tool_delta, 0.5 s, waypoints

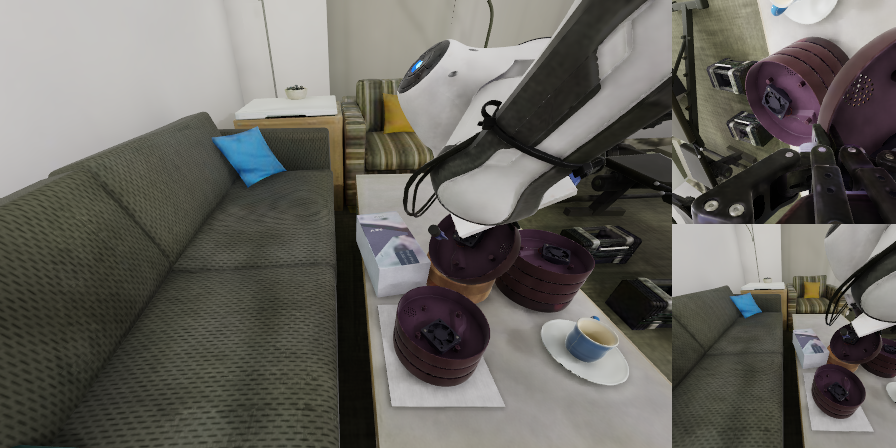R 313 281 409, 64 75 17, -77 60 23, 4. Camera 547, -2 55 83, 100 3 0

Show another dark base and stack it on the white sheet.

R601558526432529501496
